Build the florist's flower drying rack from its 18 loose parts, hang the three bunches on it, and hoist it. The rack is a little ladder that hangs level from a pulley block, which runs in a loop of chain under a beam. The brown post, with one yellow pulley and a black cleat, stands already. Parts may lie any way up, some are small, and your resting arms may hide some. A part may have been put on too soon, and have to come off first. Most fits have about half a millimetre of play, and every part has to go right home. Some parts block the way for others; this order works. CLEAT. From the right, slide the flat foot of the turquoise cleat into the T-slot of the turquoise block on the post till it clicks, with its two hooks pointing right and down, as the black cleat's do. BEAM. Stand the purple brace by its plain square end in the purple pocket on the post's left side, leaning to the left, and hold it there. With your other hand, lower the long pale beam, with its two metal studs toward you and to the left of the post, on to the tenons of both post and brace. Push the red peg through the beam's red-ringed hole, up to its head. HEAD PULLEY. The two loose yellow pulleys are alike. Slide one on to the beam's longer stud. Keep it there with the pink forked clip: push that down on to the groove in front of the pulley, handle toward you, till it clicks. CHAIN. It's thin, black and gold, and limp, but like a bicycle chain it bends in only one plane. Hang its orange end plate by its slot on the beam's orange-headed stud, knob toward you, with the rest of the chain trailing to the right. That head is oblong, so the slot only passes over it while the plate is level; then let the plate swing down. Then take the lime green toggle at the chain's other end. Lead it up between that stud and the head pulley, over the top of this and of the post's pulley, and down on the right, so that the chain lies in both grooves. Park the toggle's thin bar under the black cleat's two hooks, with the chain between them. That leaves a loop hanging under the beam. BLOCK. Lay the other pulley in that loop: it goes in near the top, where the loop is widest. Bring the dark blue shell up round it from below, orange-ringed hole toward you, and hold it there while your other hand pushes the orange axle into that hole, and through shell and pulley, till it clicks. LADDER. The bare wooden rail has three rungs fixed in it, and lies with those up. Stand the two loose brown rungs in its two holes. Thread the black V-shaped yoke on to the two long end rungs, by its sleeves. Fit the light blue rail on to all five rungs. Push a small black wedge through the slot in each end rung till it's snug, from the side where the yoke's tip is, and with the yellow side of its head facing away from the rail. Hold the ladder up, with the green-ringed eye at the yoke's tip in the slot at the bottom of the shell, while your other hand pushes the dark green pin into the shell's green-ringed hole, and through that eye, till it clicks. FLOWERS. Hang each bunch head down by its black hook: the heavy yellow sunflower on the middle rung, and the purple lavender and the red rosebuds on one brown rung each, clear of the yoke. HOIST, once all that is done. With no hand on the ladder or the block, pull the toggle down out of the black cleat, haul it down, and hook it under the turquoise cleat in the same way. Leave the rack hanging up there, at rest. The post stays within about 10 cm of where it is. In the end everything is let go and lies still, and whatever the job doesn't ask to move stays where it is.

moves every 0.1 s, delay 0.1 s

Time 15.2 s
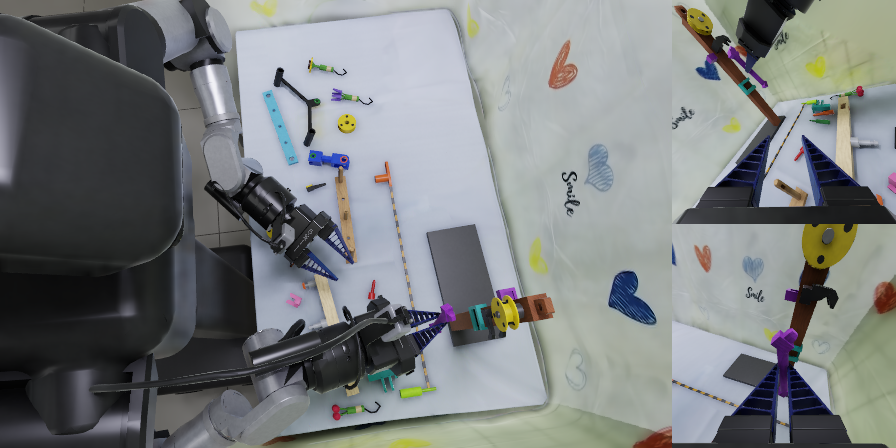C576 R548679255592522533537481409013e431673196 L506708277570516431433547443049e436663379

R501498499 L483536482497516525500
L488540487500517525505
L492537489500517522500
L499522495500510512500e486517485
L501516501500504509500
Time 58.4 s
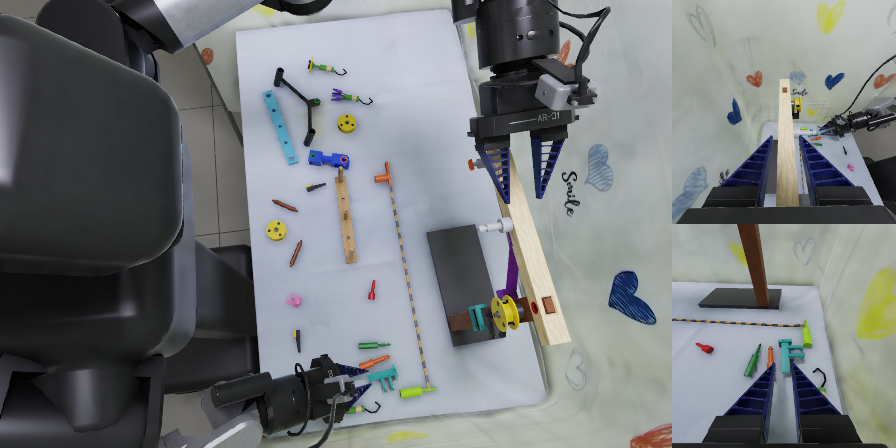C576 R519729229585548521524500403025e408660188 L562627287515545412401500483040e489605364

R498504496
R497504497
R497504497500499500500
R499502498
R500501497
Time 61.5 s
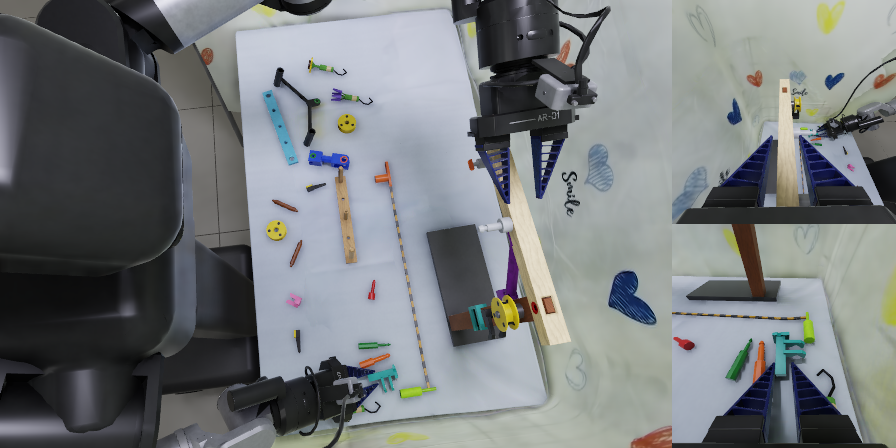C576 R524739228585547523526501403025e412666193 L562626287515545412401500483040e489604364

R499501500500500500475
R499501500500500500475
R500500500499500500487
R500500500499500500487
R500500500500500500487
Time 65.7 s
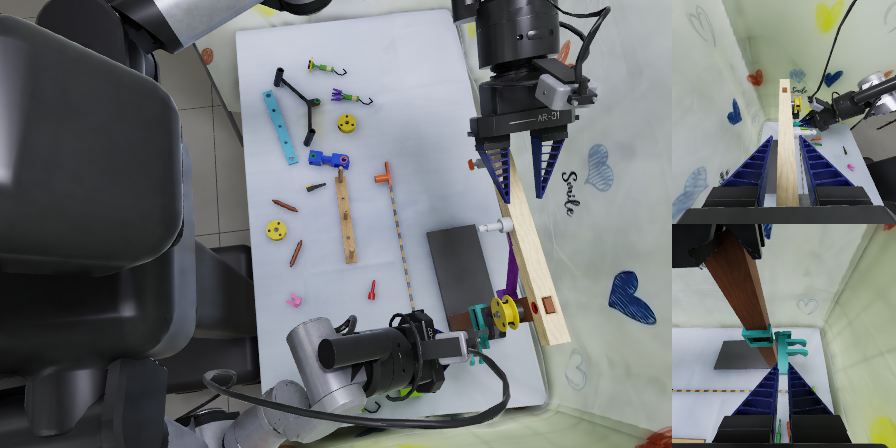C576 R555689245580558514516501401013e455675202 L562626287515545412401500483040e489604364

R501498500
hold
hold
hold
hold
R500501502
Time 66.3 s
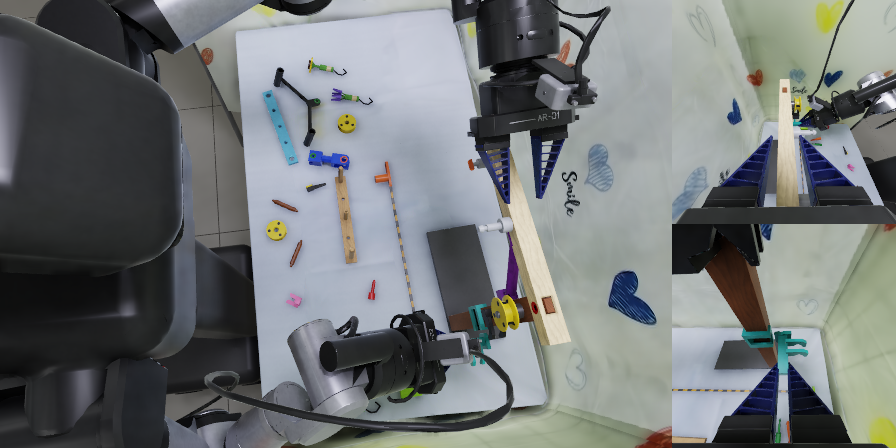C576 R556688245580558514516501401013e456675202 L562626287515545412401500483040e489604364

R500501502
hold
hold
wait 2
R500500502
R499500504
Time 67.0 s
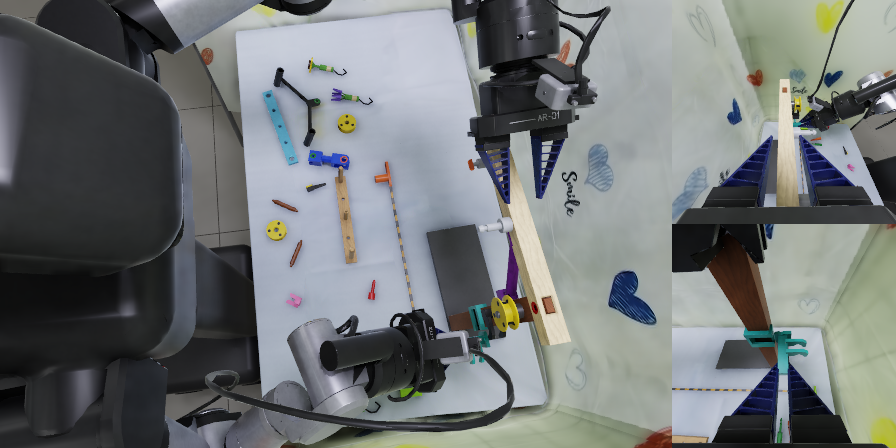C576 R556689245580558515517502401013e456675202 L562626287515545412401500483040e489604364

R499501505
R499501504
R499500504
R499500504
R499500506
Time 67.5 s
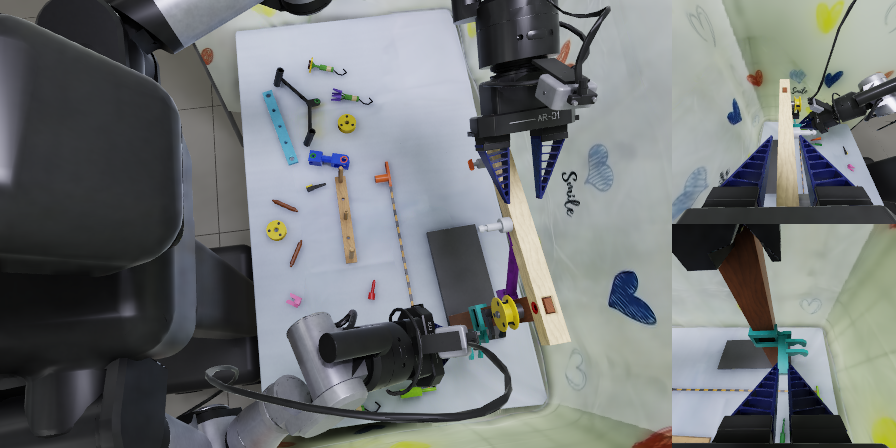C576 R555689247580559514516502401013e456675204 L562626287515545412401500483040e489604364

R499500506e502498496
R499500504e502498495
R499500504
R499500504
R499500504
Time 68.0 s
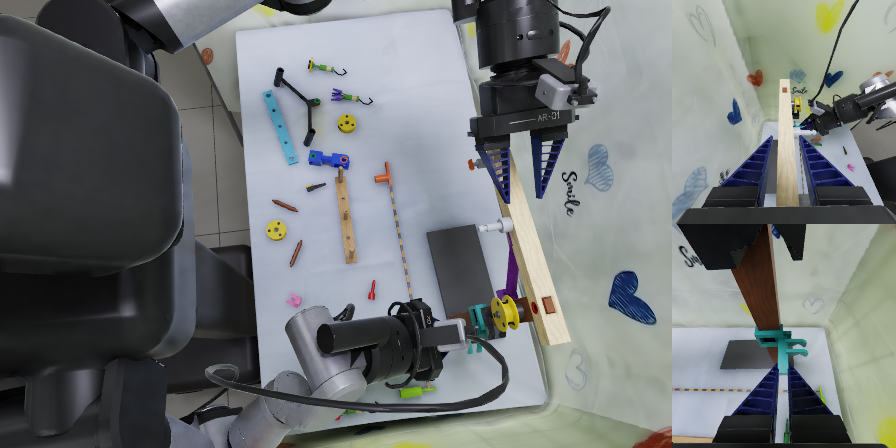C576 R555689249580558514516502401013e457675204 L562626287515545412401500483040e489604364

R499500504
R499500505
R499500506
R499500504e503498496
R499500504e503498495
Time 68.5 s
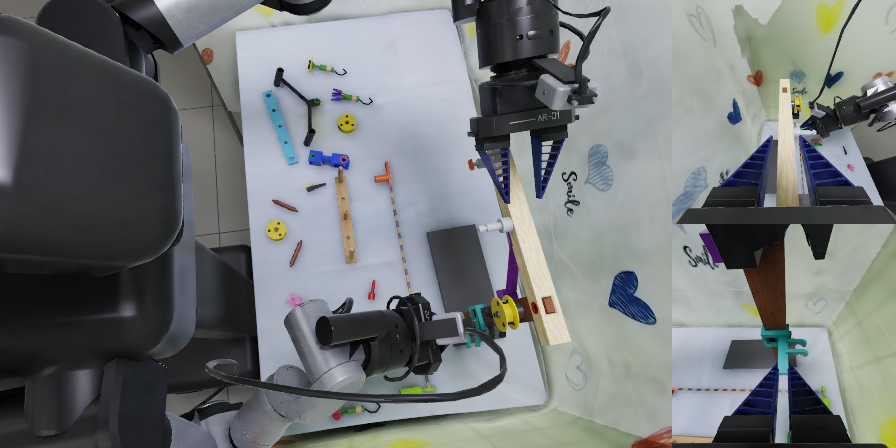C576 R554689252580558515516502401013e458676205 L562626287515545412401500483040e489604364

R499500504
R499500506
R499499505
R499499505
R499500505
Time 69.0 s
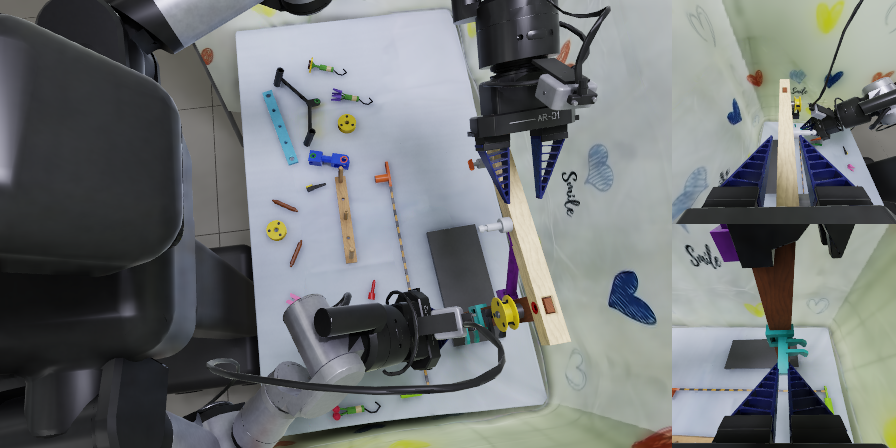C576 R554689253580559514516502401013e459675205 L562626287515545412401500483040e489604364

R499500506
R499500505e503498497
R499500503e503498495
R500500502
R500500501
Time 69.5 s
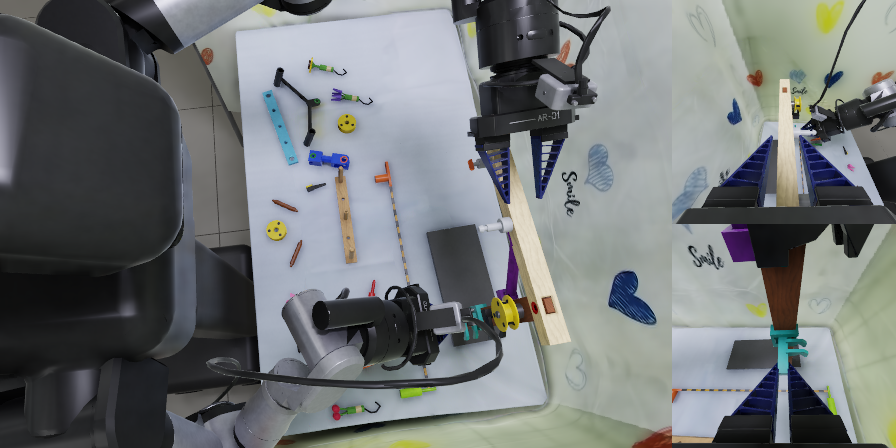C576 R554689255580558514516502401013e460675205 L562626287515545412401500483040e489604364

hold
hold
hold
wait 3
R499500501501500499516 L490497500503502496500
R499500501501500499516 L480495500505503492500
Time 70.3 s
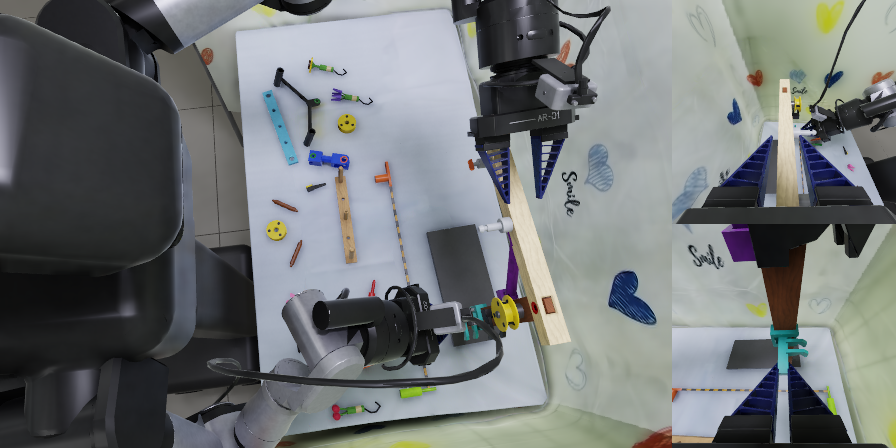C576 R554689255580559514516502401013e461675205 L562626287515545412401500483040e489604364

R499500500500500500512 L469498498507505489500
L463502497508507487500
L472502497506506491500
R497492498 L474508498506505491500
R494485498 L470514499507505488500
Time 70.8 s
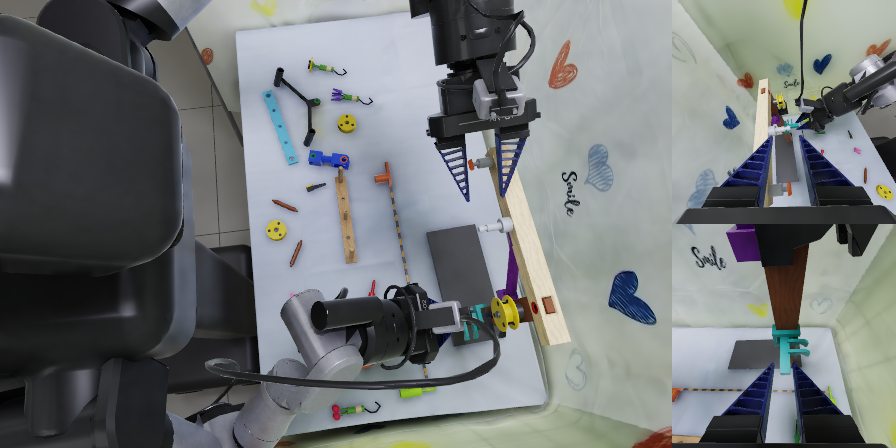C576 R553688255580558515517502401028e460675205 L548625288518552416403522493040e480601378

R496487500 L475512498505505492500
R497488494501503500500 L479518497505505492500
R497486487502505501500 L480525499506504488500
R499486489502504500500e507497497 L479524498505504491500
R503492484503507501500 L484527498505504492500
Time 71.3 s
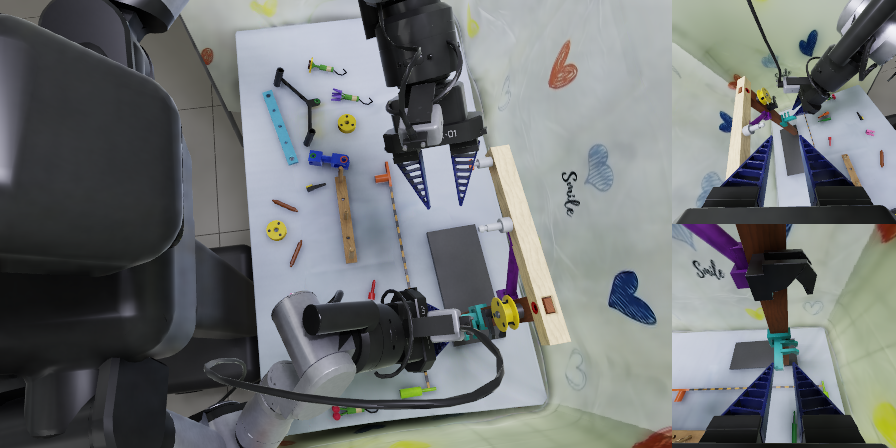C576 R551682252580559512512504401028e462674205 L537634287523556420409541503040e472600386

R506497477504511502500 L489533498506503491500
R508498474505512502500 L487538498506503492500
R505500485503507501500 L491522498503502496500
R504500485502507501500 L494523498503501497500
R506500478504510502500 L497530498505501494500
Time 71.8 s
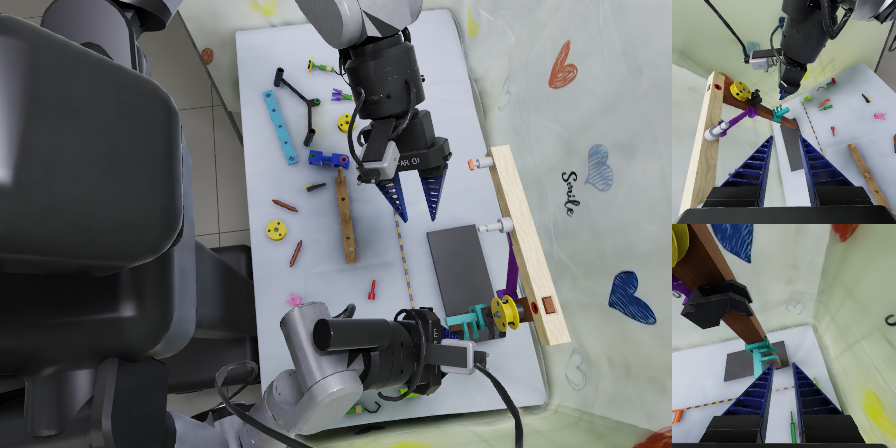C576 R554680242580560503497510401028e464674205 L533648287528559424416553510040e468602389

R508499474505512503500 L492538497506502495500
R505500484503508502500 L494524496503501497500
R502500492501504501500e504497495 L494524496503500498500
R501500493501504501500e504497494 L497531496505500497500
R502500492501503501500 L493537494506501497500
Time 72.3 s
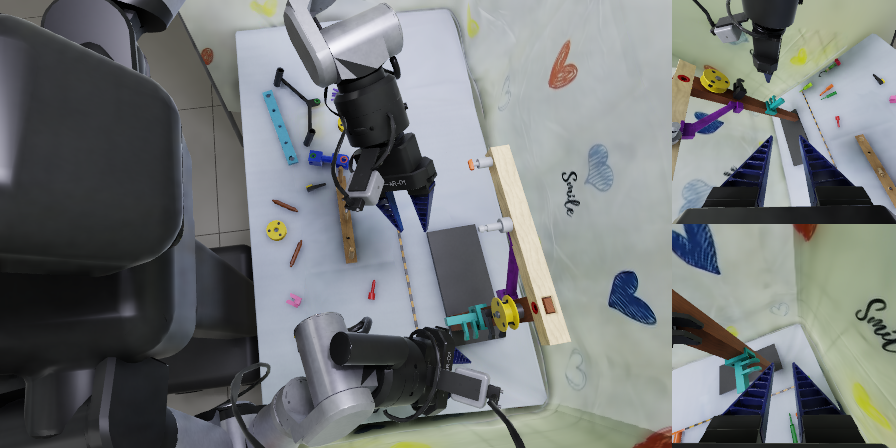C576 R556679234578562496482516403028e466673205 L532662286534562430421559515040e470605388

R502501495 L495523495503500498500
R501501495500502500500 L493524494503500500500
R501500497 L495531494505499499500
R501500497 L491538494506499500500
R501501498500501501500 L494524495504499500500e505523495
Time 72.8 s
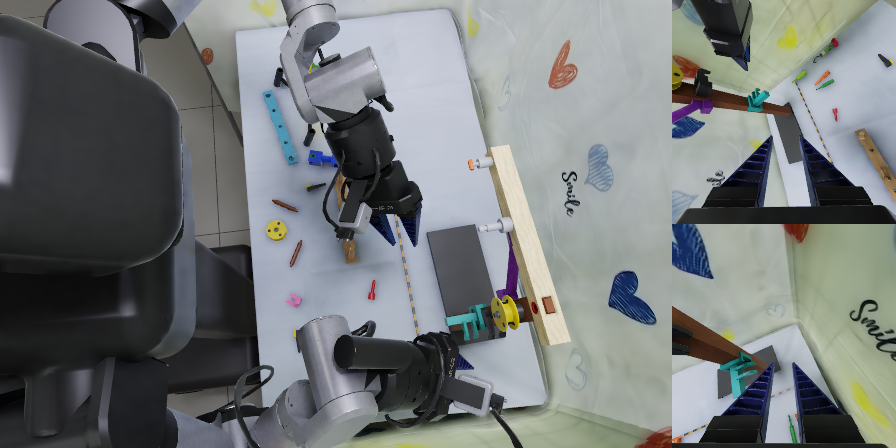C576 R557679232578562494480516403028e466673204 L531676284537566435423561518040e474611385

R501501498 L494524494504498501500e506525493
L495529493506497500500
L492535492507497501500
L494522494504499501500
L495523494505498502500
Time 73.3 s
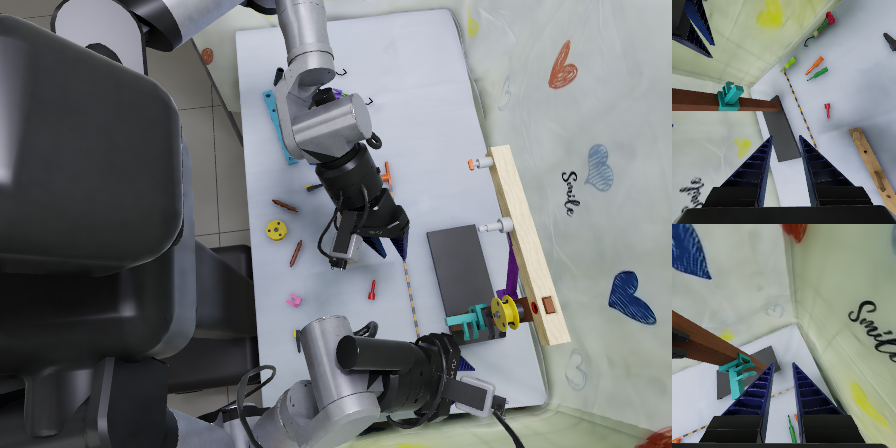C576 R557679231578563493479516404028e467672204 L529692281540573445422559521040e479624379

L497531494508496503500
Re500498495 L492537490509496504500
Re500498495 L496522495506497502500e505522483
L494521494506496503500e505521480
L496529492509494505500
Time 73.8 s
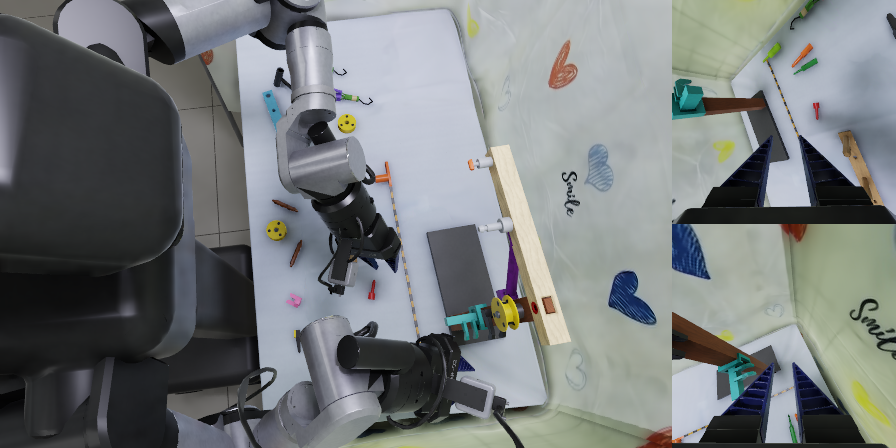C576 R557679231577563493479516404028e467672204 L527705279540581458418553523040e483634368

L493530489509496505500
L495528491510494506500
L494527491511493507500
L495521491509495506500
L496517493507496505500
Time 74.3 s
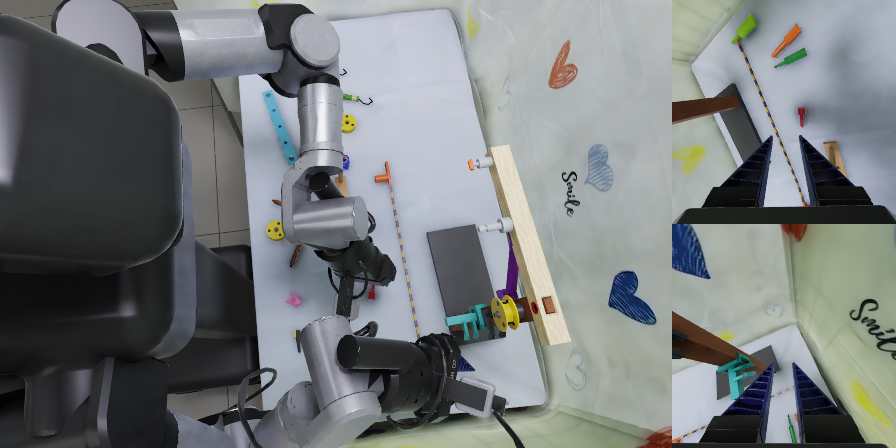C576 R557679231577563493479516404028e467672203 L523720274534591477411539522040e488640351

L497514494507496505500
L497512495506497504500
L498510496505497503500
L497509497504498503500
L498506497503499502500e506490487
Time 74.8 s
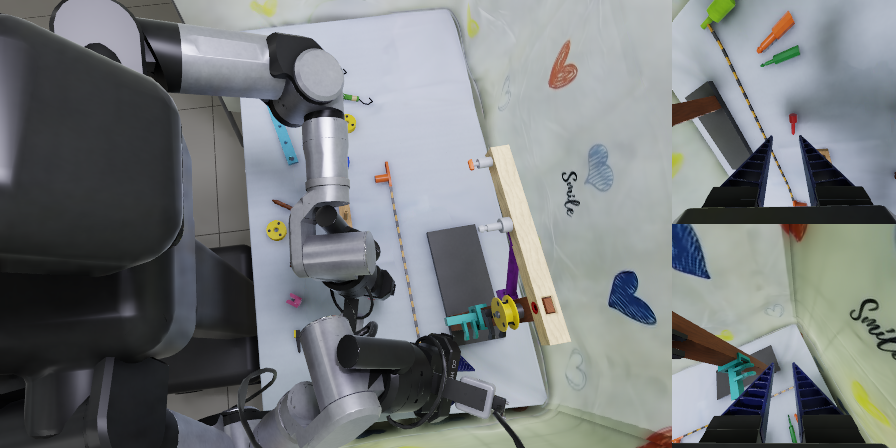C576 R557679231577563493479516404028e467672203 L522727271528595489407530520040e490642339

L498504498502498502500e506487488
L500503498502499501500
L499505498502499501500
L498504498502499502500
Re500498495 L498503498e503492489
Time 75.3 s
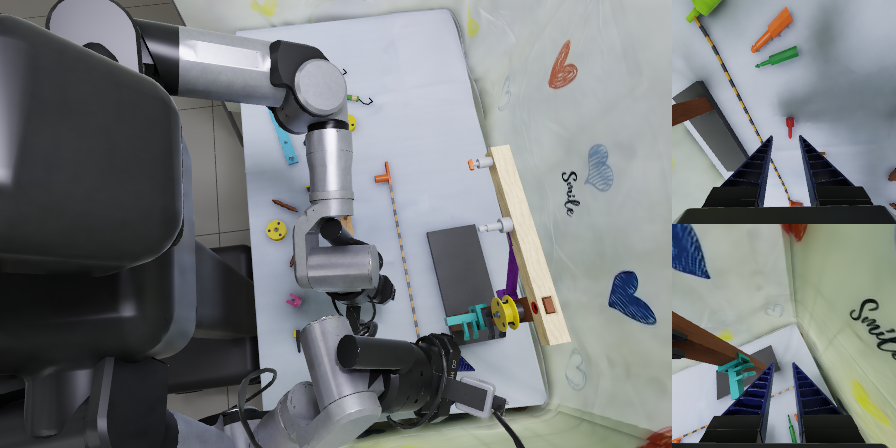C576 R557679231577563493479516404028e467672203 L521729271525597494405526519040e491640333

Re500498494 L499503497502499501500e504491490
hold
hold
hold
hold
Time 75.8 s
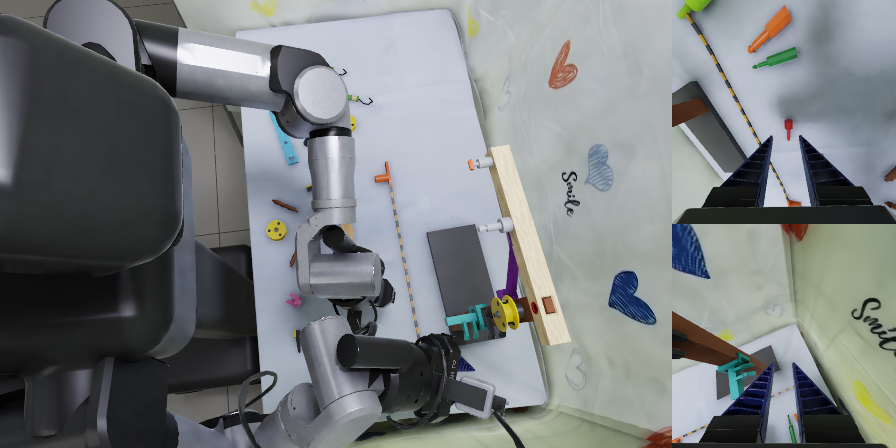C576 R557679231577563493479516404028e468671202 L521730270524597496405524518040e492638330

hold
hold
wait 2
L501507500500500500486
L501514500500500500486
L501515500500500500492
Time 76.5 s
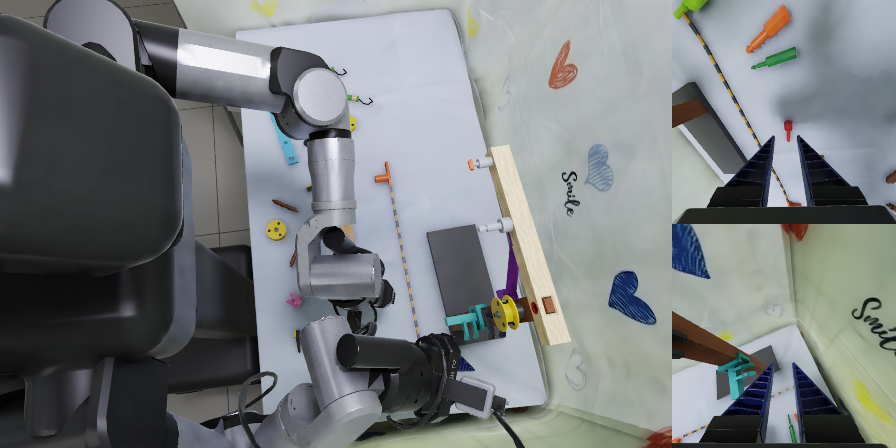C576 R557679231577563493479516404028e468671202 L521732270524597496405524518031e492638329

L501508500
L501507500
L501508499
L500508499
L501506500
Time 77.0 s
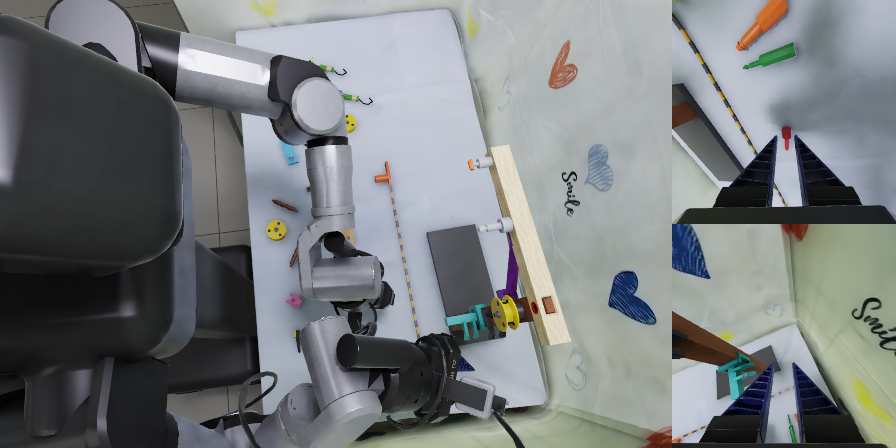C576 R557679231577563493479516404028e468671202 L521737270524597496405524518027e490641328

L501506500
L501507500
L500507499
L500504500
hold
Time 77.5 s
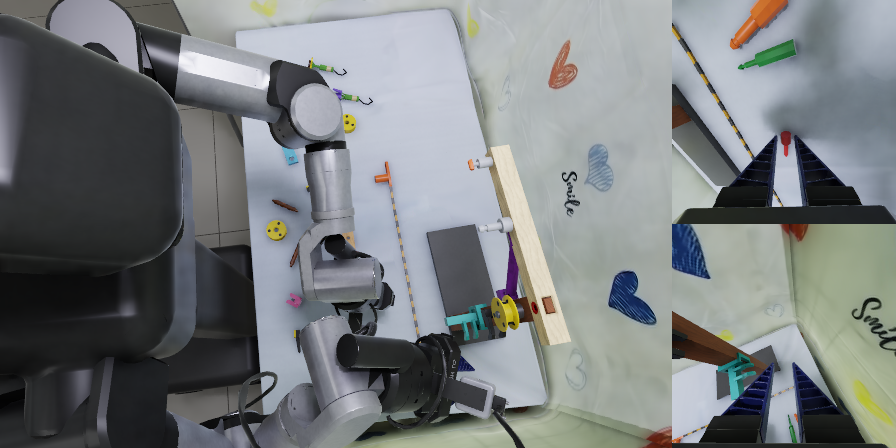C576 R557679231577563493479516404028e468671202 L522739270524597496405524518027e490643327

hold
L500501500500499500473
L500501500500499500473
L500500500500500500486
L500500500500500500486
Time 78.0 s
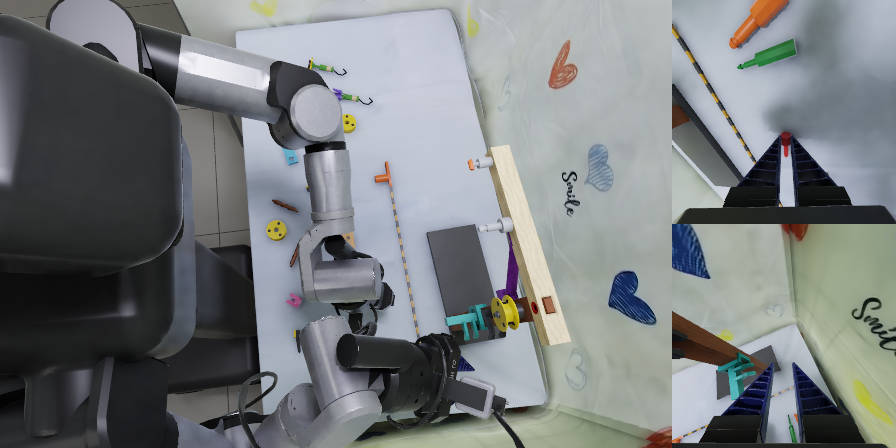C576 R557679231577563493479516404028e468671202 L522740270524597496405524518015e490642327

L500500500500500500486
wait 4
L500492500
L500483500
L504470498498504499490
L507463498496508499490
L510458498494513499490
L511455497493517498490
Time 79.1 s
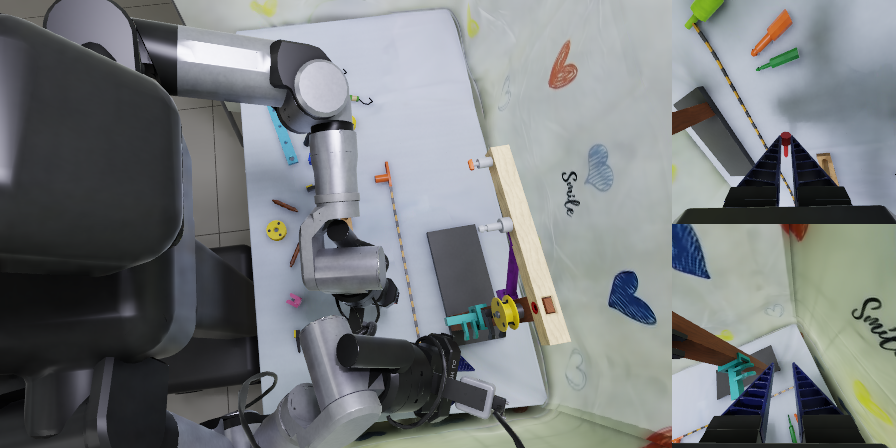C576 R557679231577563493479516404028e468671202 L523727270523597491407525525015e492636333

L511452497493517497490
L510450497493517497490
L510447497493516495490
L510445498493516494490
L508445497493516494490
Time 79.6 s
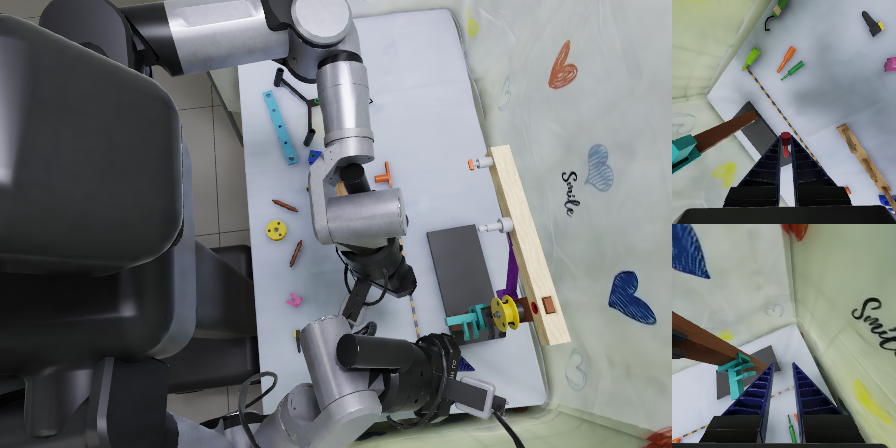C576 R557679231577563493479516404028e468671202 L528702269523593472421535550015e494622348

L510444498493515493490
L509444497494515492490
L509444497494514491490e493485519
L509444495494514491490e493488516
L510445496494513492490
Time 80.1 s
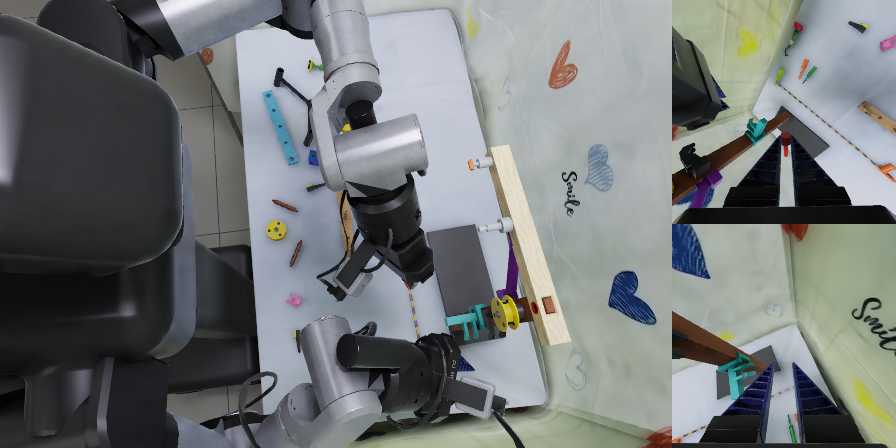C576 R557679231577563493479516404028e468671202 L533673267525586455444551565015e492611360

L513444494494513491490
L515444493494513490490
L518447489494513491490
L522448486494514492490
L528457479493515495490
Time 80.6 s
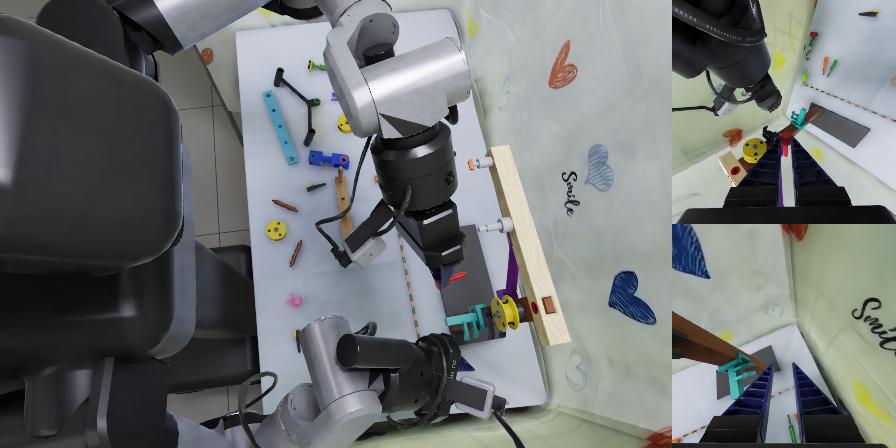C576 R557679231577563493479516404028e468671202 L539646263523576440472564571015e490605361

L534465473492514497490
L525481482495507499490
L513492492498502501490
L505497495
L505497495499501500490
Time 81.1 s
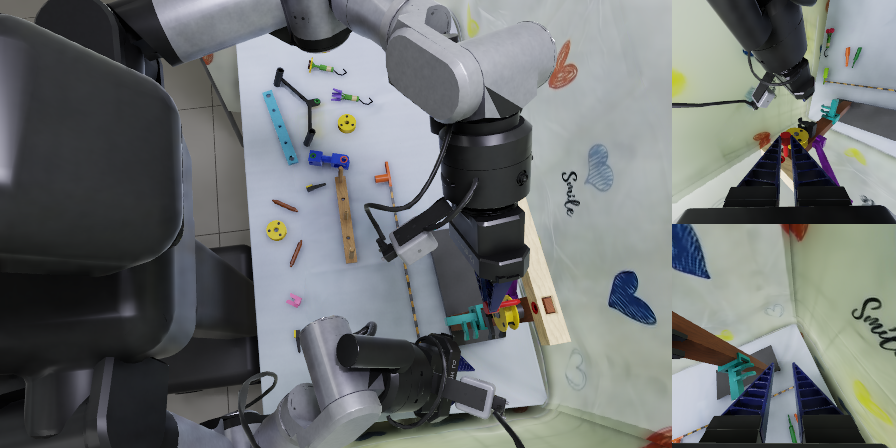C576 R557679231577563493479516404028e468671202 L550635255515571431487571570015e495604349

L504497496
L503498496499502501490
L503497495
L502497497
L500498498
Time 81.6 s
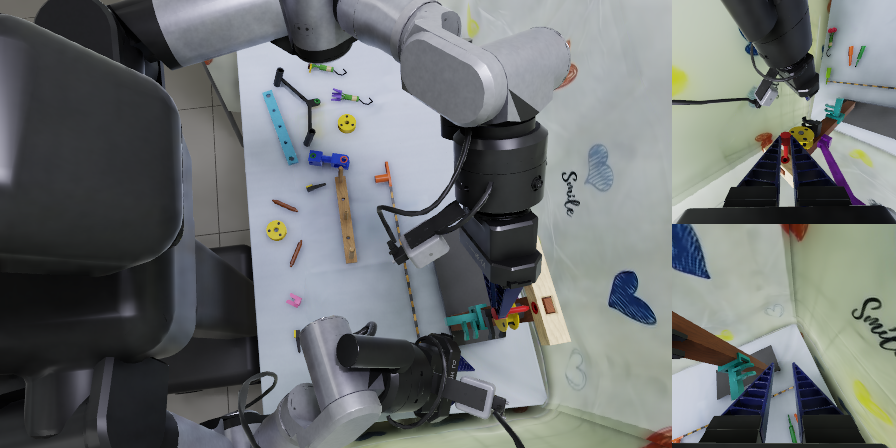C576 R557679231577563493479516404028e468671202 L552634253513570430488571569015e495604346

L499498499
L499498499
L499498499
L499498499
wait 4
L501501500
L502502500
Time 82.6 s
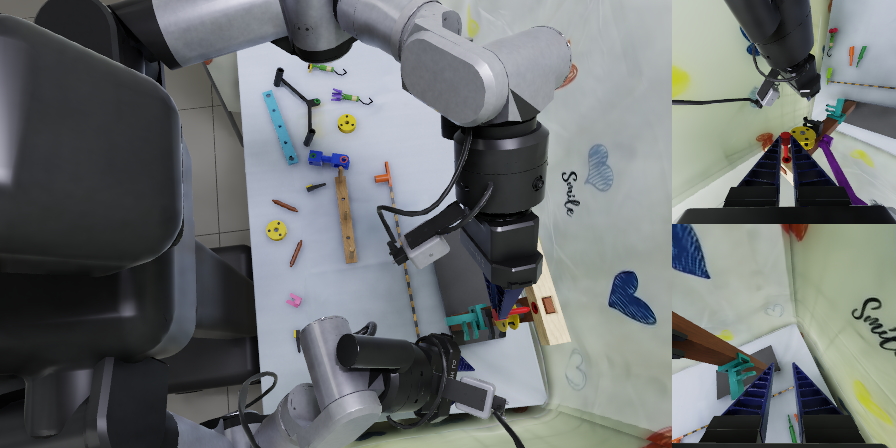C576 R557679231577563493479516404028e468671202 L552634253512570430488571569015e495604345

L503503500
L503503501
L502502501
hold
hold
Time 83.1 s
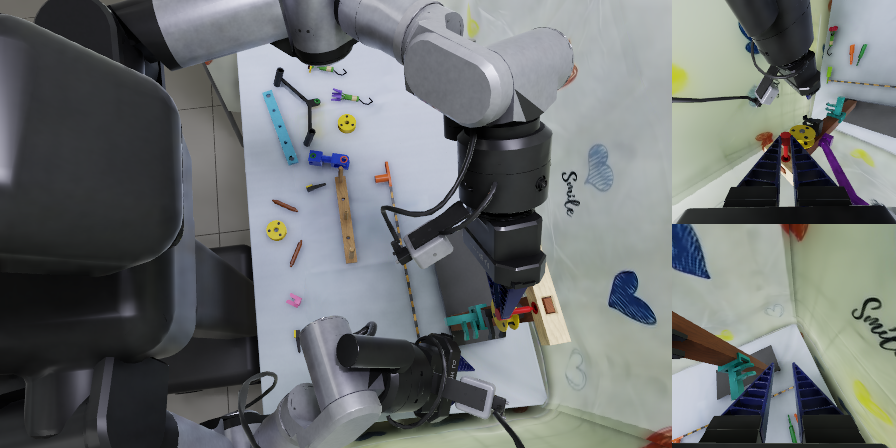C576 R557679231577563493479516404028e468671202 L553634253513570430488572569015e496605345

hold
L502501500
L504501501
L505500501
L505499501
L506500501
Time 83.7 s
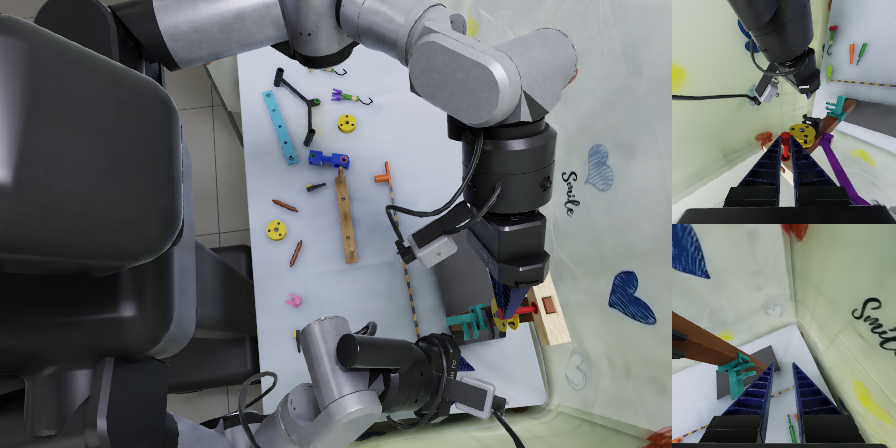C576 R557679231577563493479516404028e468671202 L554635253512570430488572569015e496605344

L500500500
L500500500
L502501501
L502501501
hold
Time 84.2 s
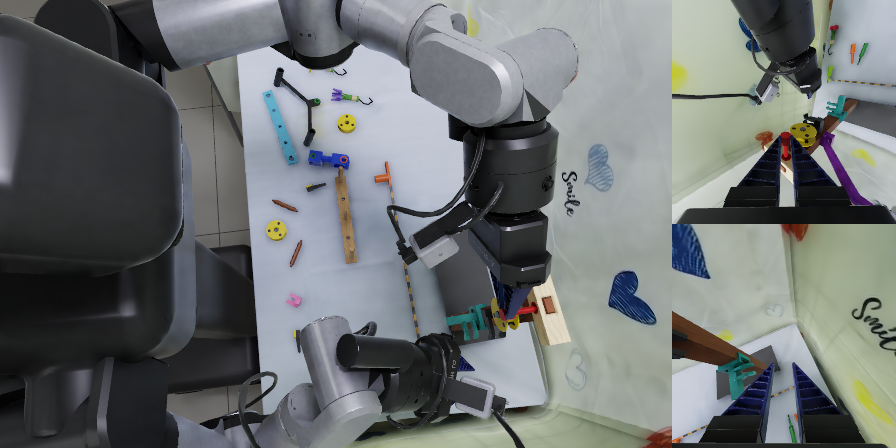C576 R557679231577563493479516404028e468671202 L555634253512570429488572569015e496604343

hold
L502501501
L503501502
L503501502
L504500501
L500500500
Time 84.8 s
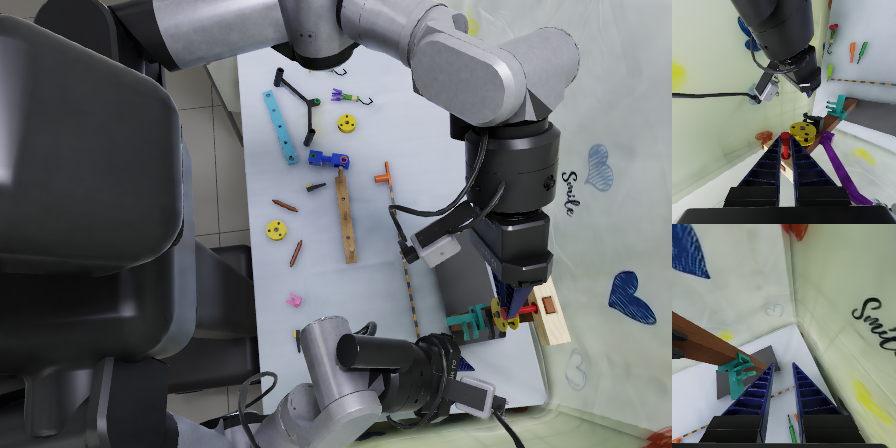C576 R557679231577563493479516404028e468671202 L555634253512570429488572569015e496604343

L500500500
hold
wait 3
L501500501
L502500502
L503500502
